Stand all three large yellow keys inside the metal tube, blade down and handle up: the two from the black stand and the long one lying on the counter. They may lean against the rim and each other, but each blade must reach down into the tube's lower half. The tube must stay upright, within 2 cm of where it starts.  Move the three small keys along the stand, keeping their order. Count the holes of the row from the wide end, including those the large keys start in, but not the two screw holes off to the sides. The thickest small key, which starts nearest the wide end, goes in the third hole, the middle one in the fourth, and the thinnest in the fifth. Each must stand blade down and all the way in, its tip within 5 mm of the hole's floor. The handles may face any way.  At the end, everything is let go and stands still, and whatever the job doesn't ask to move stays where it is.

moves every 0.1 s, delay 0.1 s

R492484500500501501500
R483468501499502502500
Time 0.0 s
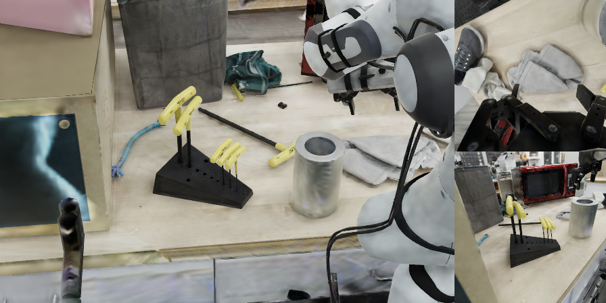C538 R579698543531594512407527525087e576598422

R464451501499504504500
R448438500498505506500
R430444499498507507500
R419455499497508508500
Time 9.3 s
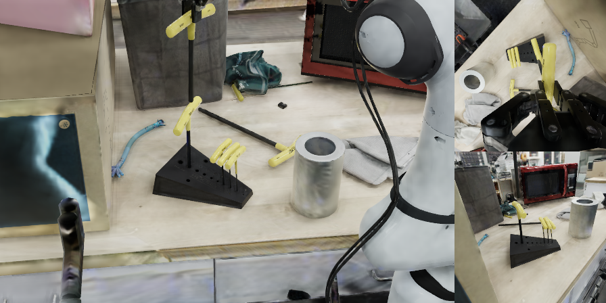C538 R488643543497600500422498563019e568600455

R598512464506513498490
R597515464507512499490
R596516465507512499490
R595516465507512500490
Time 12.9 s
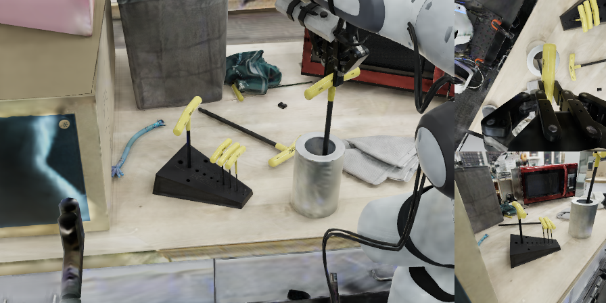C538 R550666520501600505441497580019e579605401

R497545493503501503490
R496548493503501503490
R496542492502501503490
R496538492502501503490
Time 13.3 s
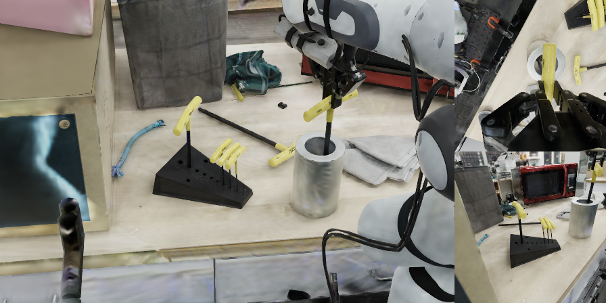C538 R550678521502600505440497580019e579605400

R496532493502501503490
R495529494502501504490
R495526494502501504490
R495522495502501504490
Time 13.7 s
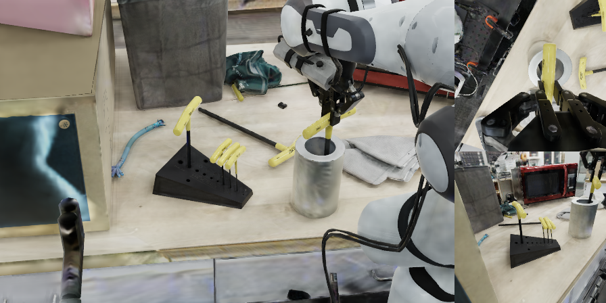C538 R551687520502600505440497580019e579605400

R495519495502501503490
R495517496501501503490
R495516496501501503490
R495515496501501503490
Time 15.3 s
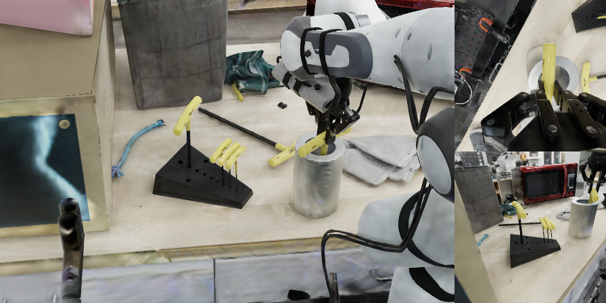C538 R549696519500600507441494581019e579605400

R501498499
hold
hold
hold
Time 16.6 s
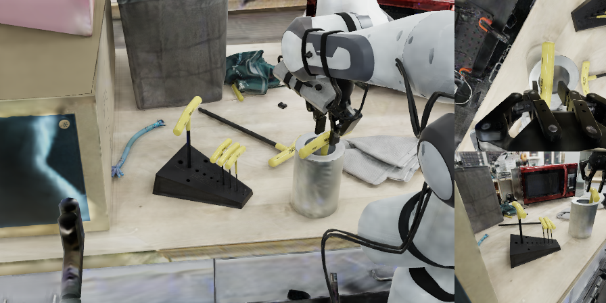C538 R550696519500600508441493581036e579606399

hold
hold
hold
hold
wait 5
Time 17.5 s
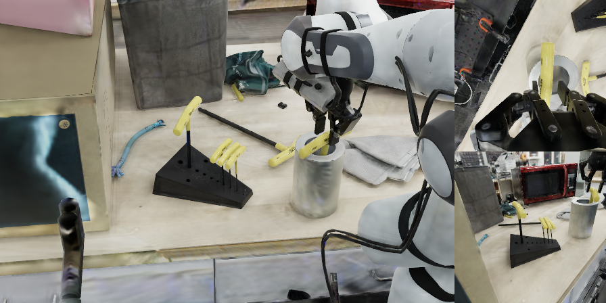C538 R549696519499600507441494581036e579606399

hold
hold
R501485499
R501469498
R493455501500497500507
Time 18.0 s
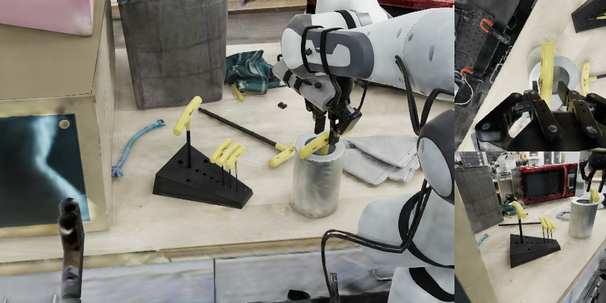C538 R549694518499600506441495581036e579606399

R486448503501495499507
R464462512501488499506
R446479520500483498500
R431495527498478497500
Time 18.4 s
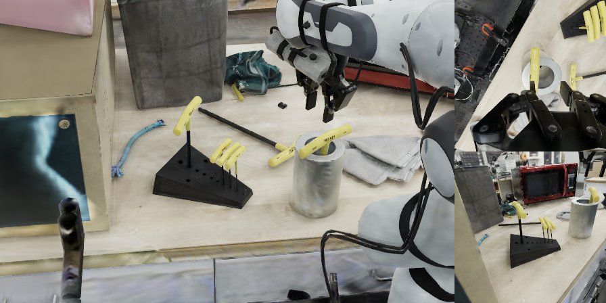C538 R543681520497600507438493578043e580605401

R422506532496476496500
R419510538496475497500
R417510542497475497500
R416509544498474498500
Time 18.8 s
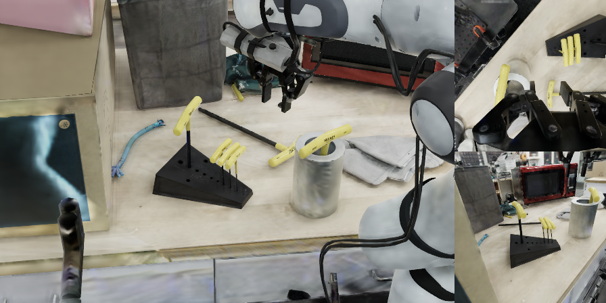C538 R522680525499600503423497564043e577600416

R414508544498474499500
R415510543499475500500
R417512541499477500500
R428519536499482500500
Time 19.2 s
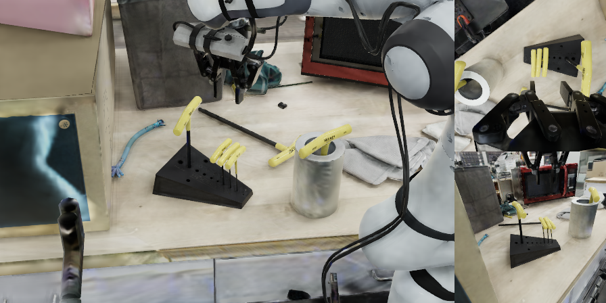C538 R499683535501600500411500545043e572597440

R438525531500487501500
R458519522500493501500
R473511515501496501500
R484501510502498501500
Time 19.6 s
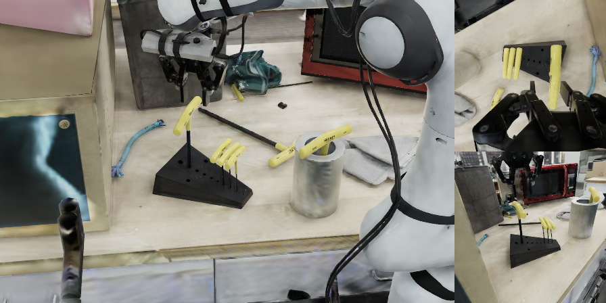C538 R484690542501600497406502534043e567601458

R490495506504499501500
R492493503504499501500
R494493502504499501500
R495495501503499501500
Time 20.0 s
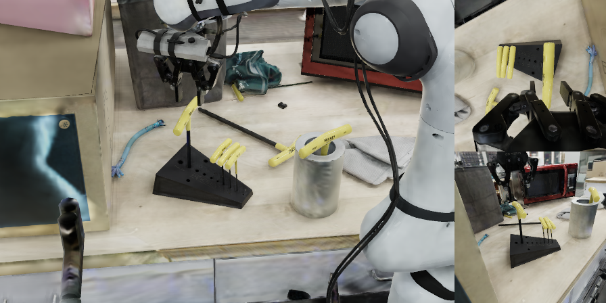C538 R482690543501600497406502533043e566602462

R498498502
R501499502
R502500502
R503500501
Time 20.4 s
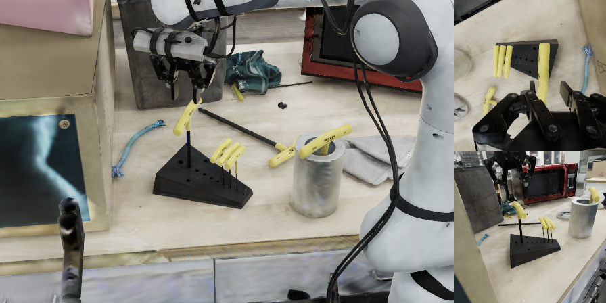C538 R480689544500600499405500532043e565602461

R503501499
R503501498
R502501498
R502501498
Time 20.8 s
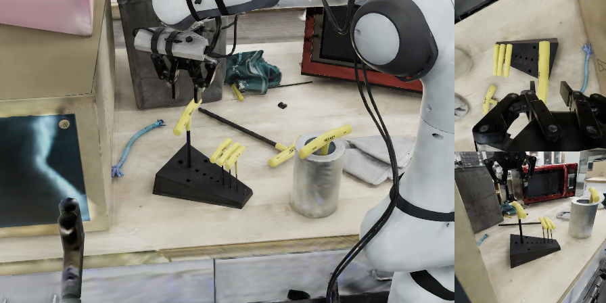C538 R480689544500600500406500533043e566602461

R501500498
hold
hold
hold
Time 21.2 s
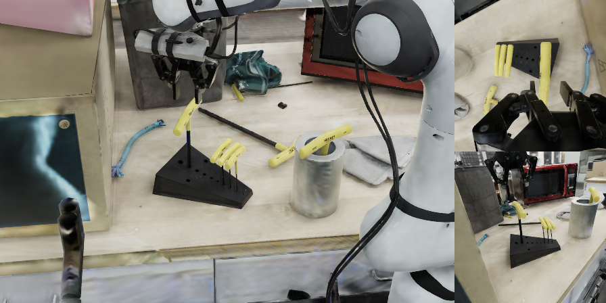C538 R481689544500600500405500533043e566601461

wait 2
R499508500
R499514500
R499519499
R499518500
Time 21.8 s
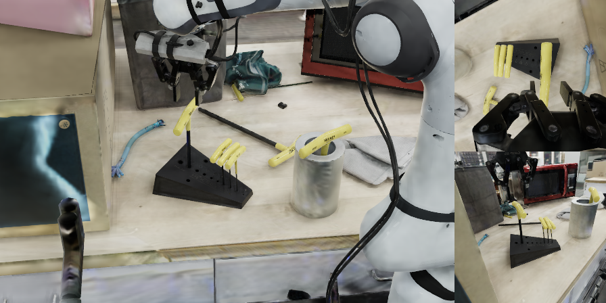C538 R481691544500600500405500533043e566601461

R499516501
R498514502
R497513502
R497513503500499500500
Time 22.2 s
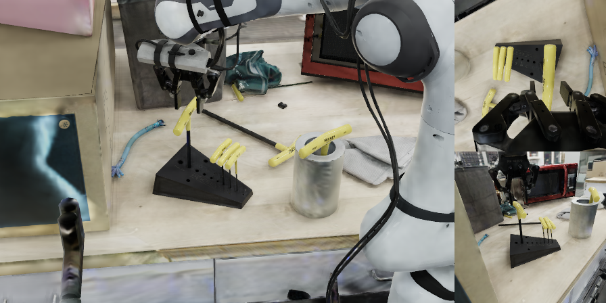C538 R481695543500600500405500532043e566601461

R497514503
R497513503
R497510503
R497507504
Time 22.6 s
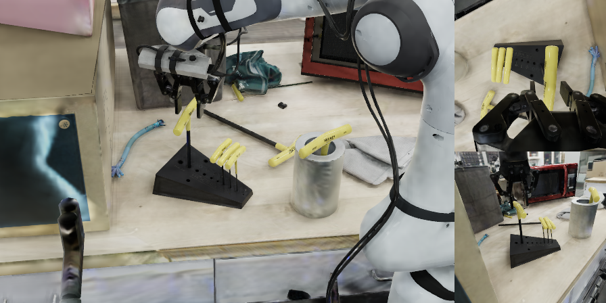C538 R481698543500600500405500532043e566601461

R497504504
R497504504
R497503504
R496502503
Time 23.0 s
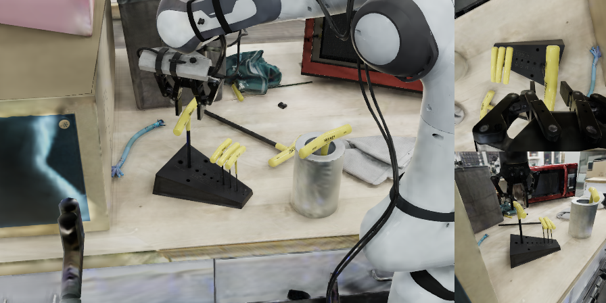C538 R482699543500600500405500532043e566602461

R496500502
R496499502
R497498501
R499498500
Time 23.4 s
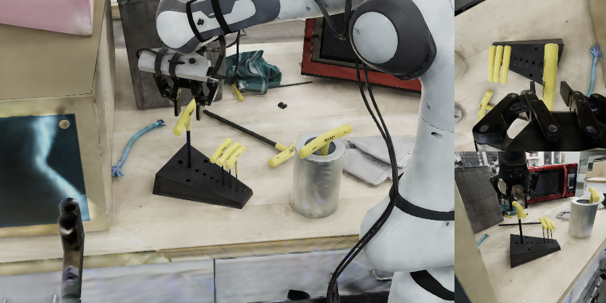C538 R481699544500600500405500531043e565602463

R500499499
R501500498
R502500498
R502500499
R503500499
R503500499
R503500499
R503500499
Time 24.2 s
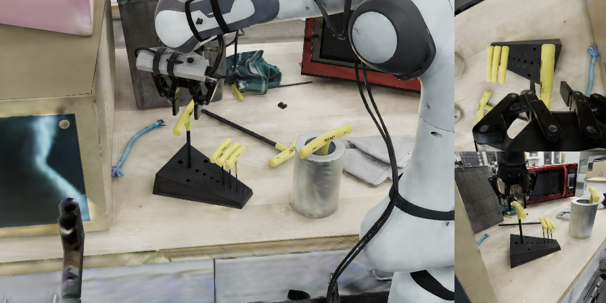C538 R480699544499600500405499532043e565602463

R502500499499500499460
R502500499499500499460
R501499500500500500460
R500499500500500500468
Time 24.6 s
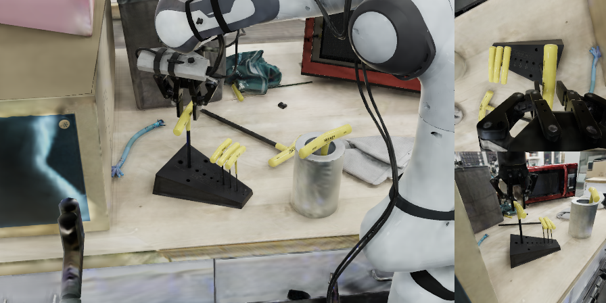C538 R481699543500600500405500532027e565602463

R499499500500500500478
R499499500500500500480
R499499500500500500481
R499499500500500500481
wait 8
R500490500
R501480500
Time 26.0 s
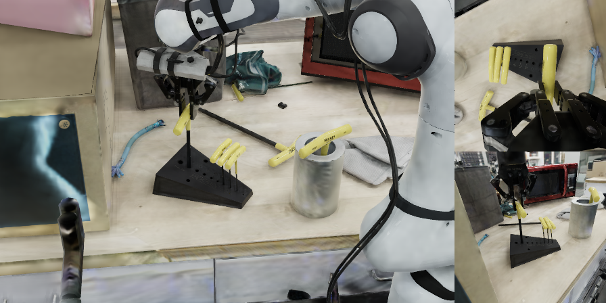C538 R481699543500600500405500532019e565602463

R501470499
R501464498
R507452495500501500490
R512442493500503500490
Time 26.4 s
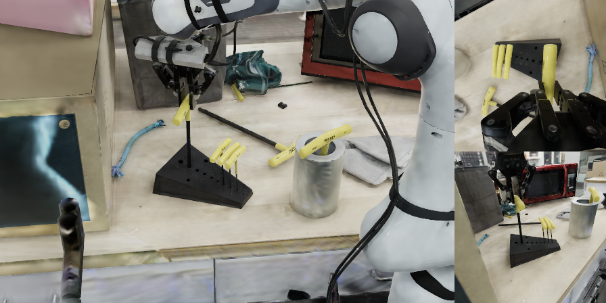C538 R481692544501600500405501532019e565602462

R523430490500507500490
R532423487499511500490
R544424483499514500490
R551427481498516500490
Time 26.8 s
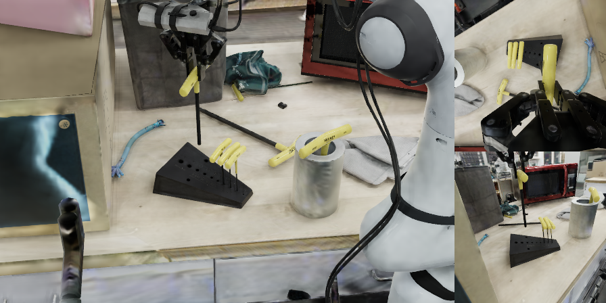C538 R487673544504600500408504539019e567600456

R560439478498518500490
R566449476498520500490
R572463474498521499490
R576474472498522499490
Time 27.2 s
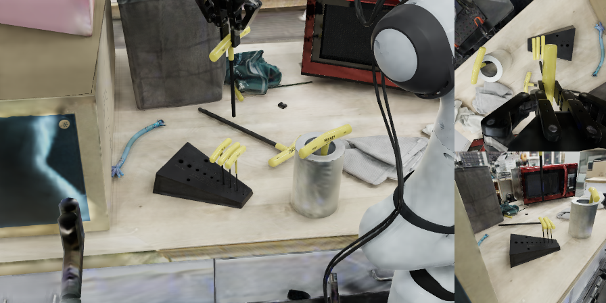C538 R506653540507600498417507555019e571597445

R579485470499522499490
R581491469499523499490
R572496470499521499490
R563498472499519500490
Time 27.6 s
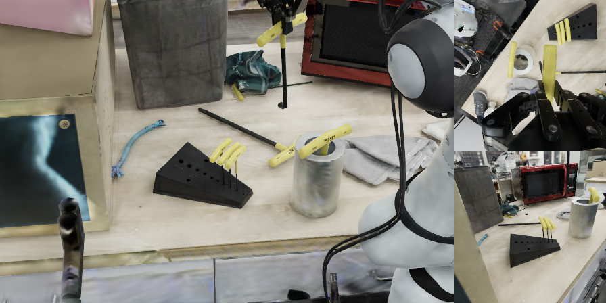C538 R530645534511599495431511572019e575597433

R538502478500512501490
R517506484500507502490
R503508489500503502490
R497509492
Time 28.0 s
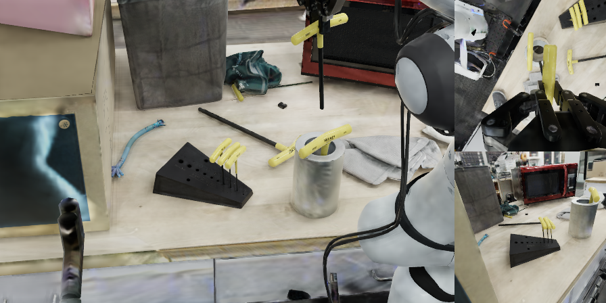C538 R544643530512599494441512580019e577597425

R495509494
R495508494
R496506496
R497504498
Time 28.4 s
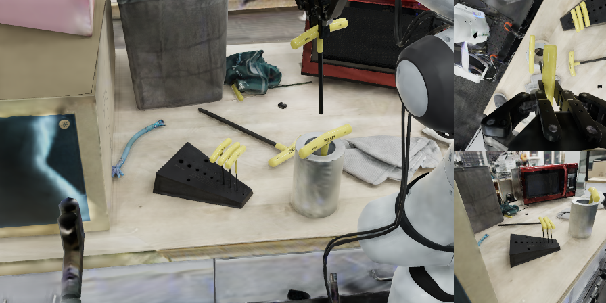C538 R543645528511599492442513580019e577598424

R498502501
R499501503
R499500503
R500500503
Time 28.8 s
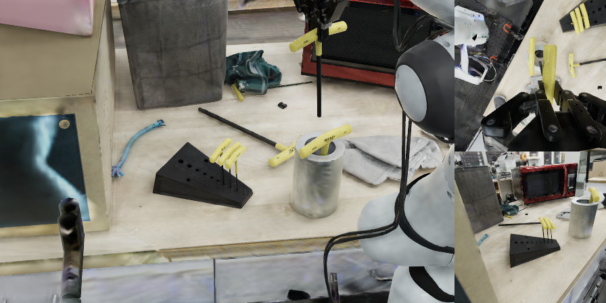C538 R543645527510599493442512581019e576598422

R500500502
hold
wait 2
R499514501
R499529502
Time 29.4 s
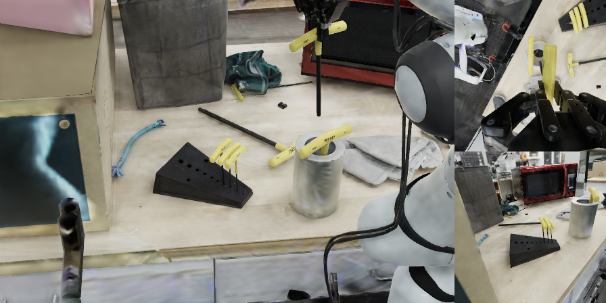C538 R543646528510599493442511581019e576598422

R499532501
R500539499
R500542497
R500546496
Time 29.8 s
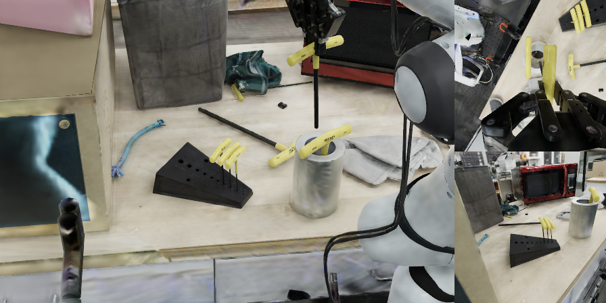C538 R542655529510599493442511581019e576598422

R501534495
R501535495
R500536495
R499543496
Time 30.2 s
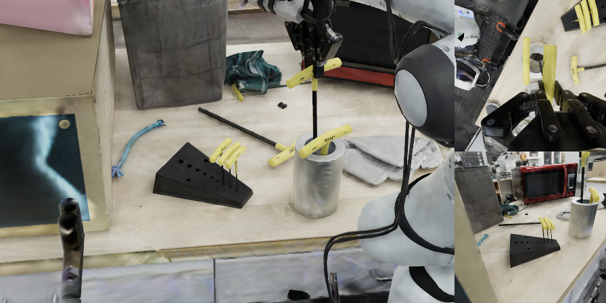C538 R543667529510599493442512581019e576598421

R499535495
R499537495
R499539496
R498541496
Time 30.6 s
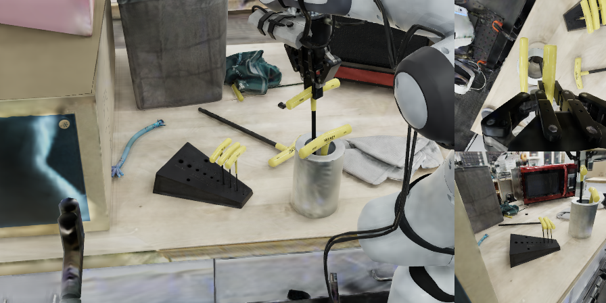C538 R543679529510599493442512581019e575598420

R498535496
R497532497
R496527498
R495525499
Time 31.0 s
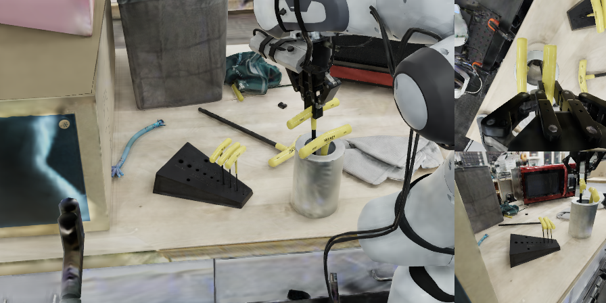C538 R544689528510599494442511581019e575598420

R494522499
R494518499
R494515499
R494512499
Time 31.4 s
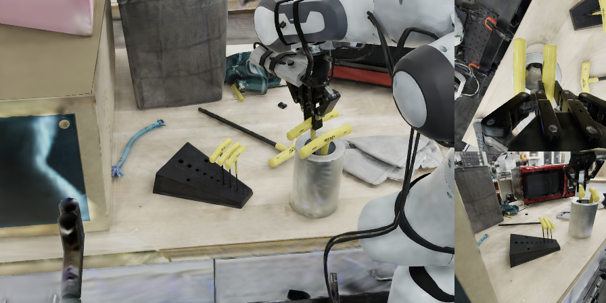C538 R544695528510599494442511580019e575598421

R494511499
R493511499
R493512499
R493510500
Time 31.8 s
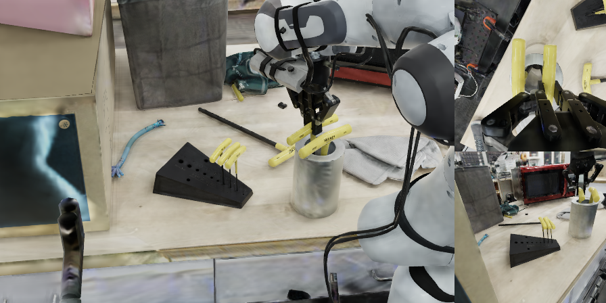C538 R544698528510599494441511580019e575598422

R493507500
R494504500
R494502500
R494502499
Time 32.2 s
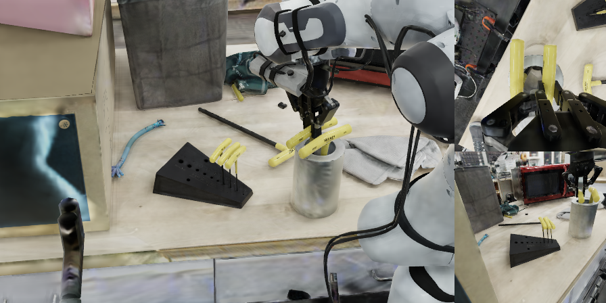C538 R544700528510599494441511580019e575598423

R494501499
R495501500
R496500500
R498499501
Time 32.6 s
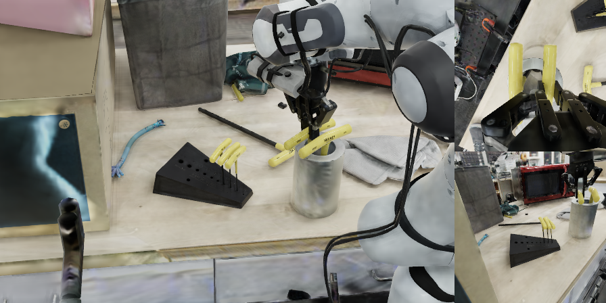C538 R543701527510599493442511580019e575598423

R499498501
R500498502
R500498501
hold
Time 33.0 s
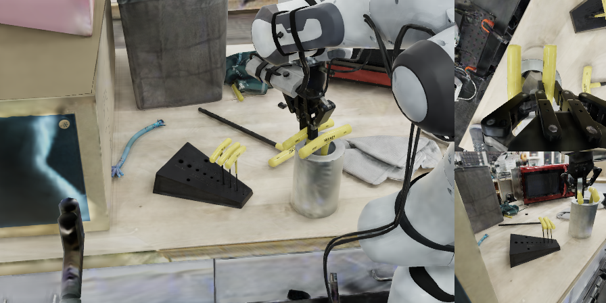C538 R542700528510599493442511581019e575598424

hold
R501499501499500500517
R501499501499500500517
R501499501499500500517
R502500499499500500510
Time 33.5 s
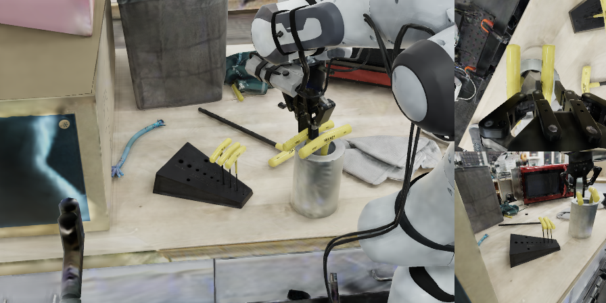C538 R542700528509599494442511581030e575598424

R503502497
R503502497
R503501497
R502501497
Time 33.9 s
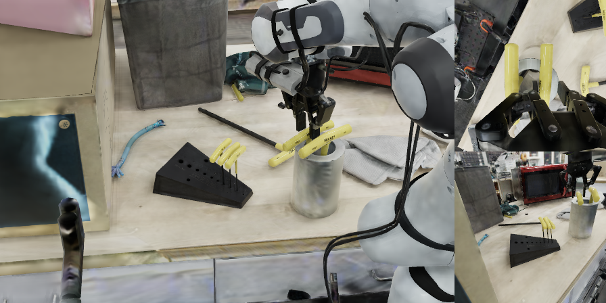C538 R542700528509599493442511581036e575598425

R502500497
R502500498
hold
hold
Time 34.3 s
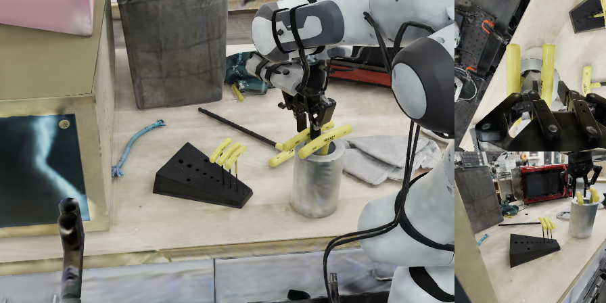C538 R542700528509599492442512581036e575598425

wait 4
R499483500
R498466501
R493449504501496500500
R489438506501492500500
R481453507500479501540
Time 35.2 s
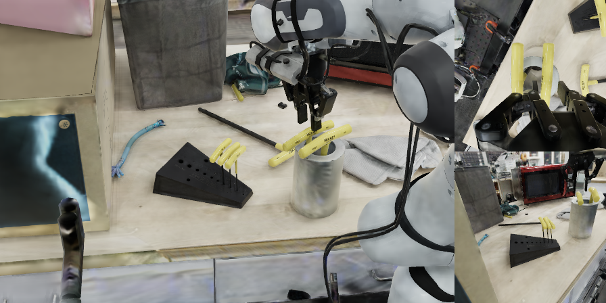C538 R542692528510599492441512580036e575598423

R475473506499468502540
R472496506499460502540
R471511506498456502540
R470518509498454502531
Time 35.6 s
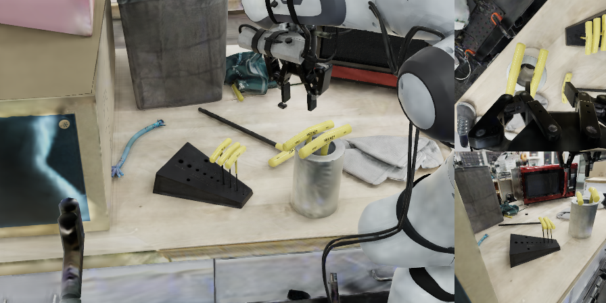C538 R535683528509599495420510559061e576598422

R469522513499453502522
R469524514500453503513
R469524514501453503500
R469524513501453503500
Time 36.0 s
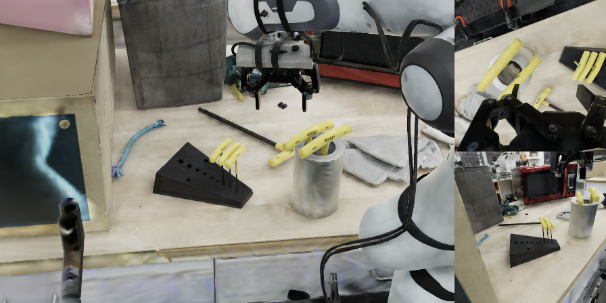C538 R527688528508600496402509517087e577597426

R469524512501453503500
R469523512501453503500
R468523512501452503500
R468524512501452503500
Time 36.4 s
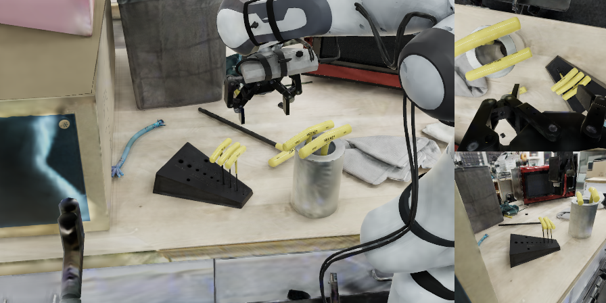C538 R518694529506600498405505471087e577597431

R467524512501453503500
R463528513501453503500
R458532514501454504500
R454537515501464503500
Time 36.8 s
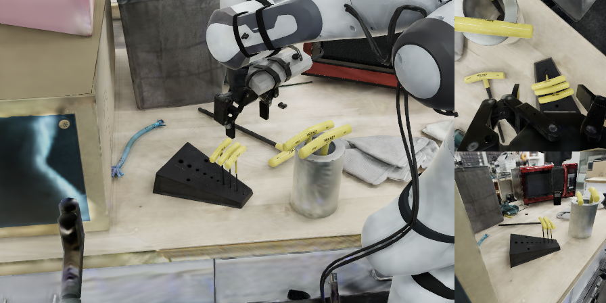C538 R510701530503600499428502430087e575597437

R451540516501473503500
R462530515502484502500
R472519513502491501500
R482508512502495501500
